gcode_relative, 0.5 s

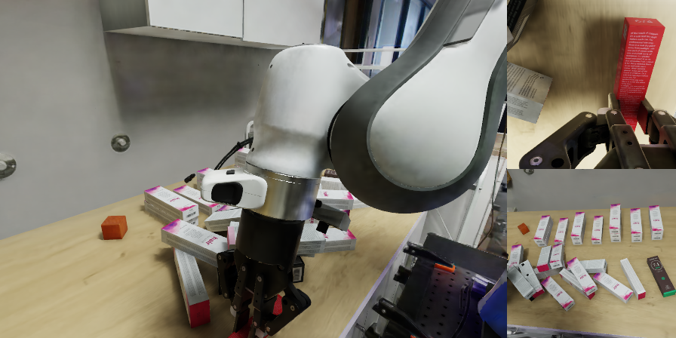R 302 384 47, 0 26 -97, -100 2 0, 22. Camera 135 569 365, 62 -70 -35, -75 -66 2

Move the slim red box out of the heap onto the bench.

G91 G1 X0.6 Y1.7 Z-21.1 A0.6 B-0.1 C0.5 S0.1
